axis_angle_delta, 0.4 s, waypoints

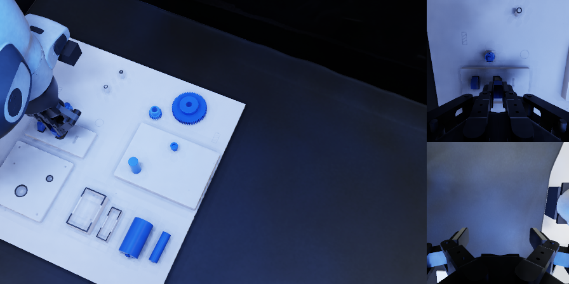R 322 -254 298, -3 0 -100, -100 0 3, 85. L 434 349 56, 0 0 -100, -7 -100 0, 12. Camera 196 -13 787, 37 13 -92, 33 -94 0

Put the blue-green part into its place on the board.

left position: 0.3 0.1 -1.0; rotation: -0.44 0.76 0.49 0.7; gripper: 0.0
